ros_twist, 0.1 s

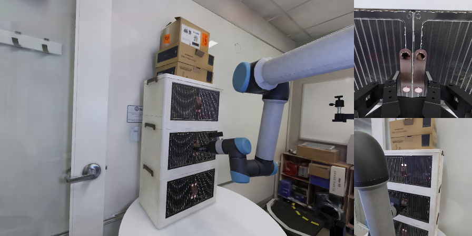R 755 16 419, 96 12 -26, 13 -99 0, 39. Camera 92 558 623, 86 -50 -3, -50 -86 5

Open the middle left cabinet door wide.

twist: {linear: {x: 0.004, y: -0.008, z: -0.001}, angular: {x: 0.02, y: -0.03, z: 0.04}}
gripper: {position: 0.000}
